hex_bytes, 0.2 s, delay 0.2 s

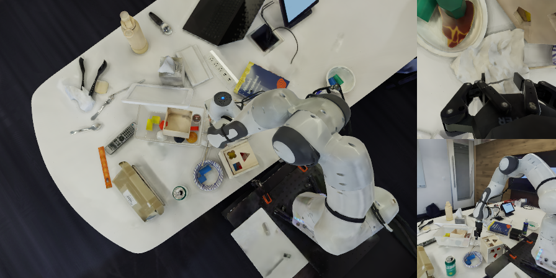R 33 1236 269, -6 99 -15, -38 -16 -91, 60. Camera 1296, 0 98 18, 100 0 0

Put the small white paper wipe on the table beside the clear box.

7FC84563B8008008004E0
